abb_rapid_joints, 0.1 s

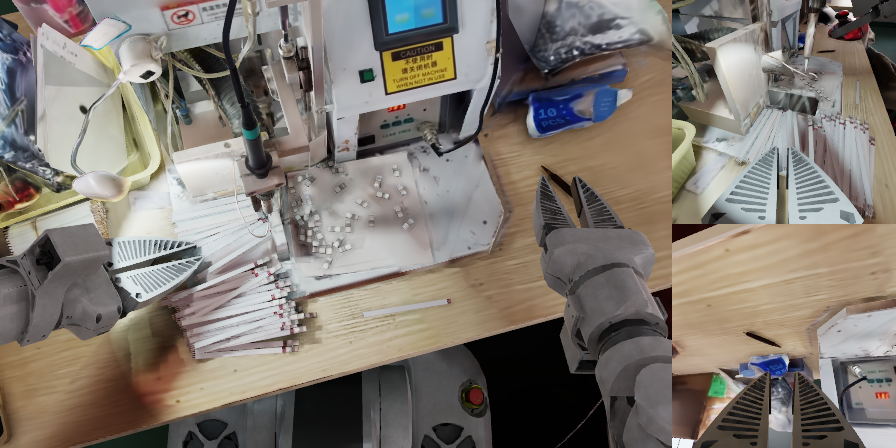R joints -93 -30 1 -130 -127 56 34, 592 -269 60, 84 -1 -55, 1 100 0, 30. L joints 86 58 10 -111 -31 34 -42, 519 164 17, 42 -64 -64, -83 -55 0, 11. Camera 285 -12 798, 33 0 -94, 1 -100 0
T_ROB_R: MoveAbsJ [-93.0,-30.0,0.7,-129.6,-126.7,55.7,33.8], vmax, fine, tool0;
T_ROB_R: g_MoveTo 29.8;
T_ROB_L: MoveAbsJ [86.0,58.4,9.6,-111.0,-31.4,34.0,-41.5], vmax, fine, tool0;
T_ROB_L: g_MoveTo 10.7;

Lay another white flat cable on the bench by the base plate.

T_ROB_R: g_MoveTo 31.4;
T_ROB_L: MoveAbsJ [86.0,58.2,10.1,-110.3,-31.0,33.1,-41.7], vmax, fine, tool0;
T_ROB_L: g_MoveTo 11.9;
